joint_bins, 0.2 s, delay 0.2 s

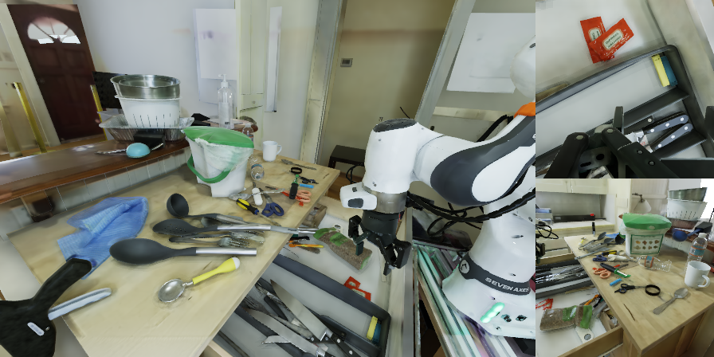R joints 20 -22 -5 -163 0 135 -33, 307 90 24, -13 1 -99, -72 69 10, 75. Camera 473 542 440, 22 -87 -44, -96 -27 5

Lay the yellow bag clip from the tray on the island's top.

131 147 128 126 129 149 113 211
